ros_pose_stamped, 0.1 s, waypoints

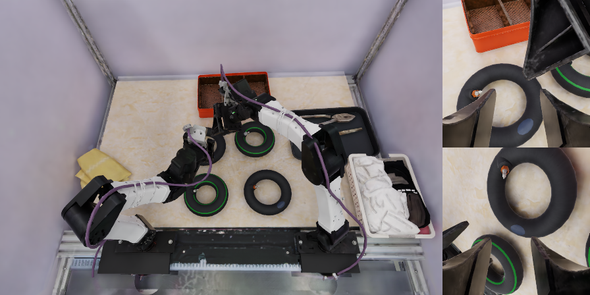R 370 59 140, 20 66 -73, 38 -74 -56, 45. L 328 102 150, 94 -29 -17, -29 -96 1, 51. Camera -160 10 979, 48 4 -88, 1 -100 -4
right_pose: {position: {x: 0.3696, y: 0.0590, z: 0.1395}, orientation: {x: -0.917, y: -0.149, z: -0.163, w: 0.331}}
right_gripper: {position: 0.0453}
left_pose: {position: {x: 0.3281, y: 0.1020, z: 0.1501}, orientation: {x: 0.758, y: -0.110, z: 0.636, w: 0.097}}
left_gripper: {position: 0.0506}

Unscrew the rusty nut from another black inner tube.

right_pose: {position: {x: 0.3843, y: 0.0942, z: 0.0995}, orientation: {x: -0.928, y: -0.057, z: -0.157, w: 0.334}}
right_gripper: {position: 0.0458}
left_pose: {position: {x: 0.3177, y: 0.1419, z: 0.1201}, orientation: {x: 0.755, y: -0.190, z: 0.610, w: 0.146}}
left_gripper: {position: 0.0497}
